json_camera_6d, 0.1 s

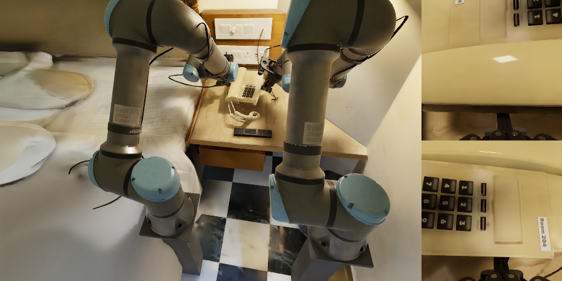R 257 -257 1231, -25 27 93, 25 -91 34, 0. L 88 -285 1276, 48 42 77, -25 91 -34, 0. Camera 851, -8 -67 -74
{"right": {"position": [0.257, -0.257, 1.231], "rotation": [-0.935, -0.317, -0.160, 0.250, -0.908, 0.335], "gripper": 0.000}, "left": {"position": [0.088, -0.285, 1.276], "rotation": [0.841, 0.034, -0.540, -0.253, 0.907, -0.336], "gripper": 0.000}}

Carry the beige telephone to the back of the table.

{"right": {"position": [0.277, -0.244, 1.243], "rotation": [-0.934, -0.318, -0.164, 0.251, -0.909, 0.333], "gripper": 0.000}, "left": {"position": [0.118, -0.273, 1.286], "rotation": [0.835, 0.035, -0.549, -0.257, 0.907, -0.333], "gripper": 0.000}}
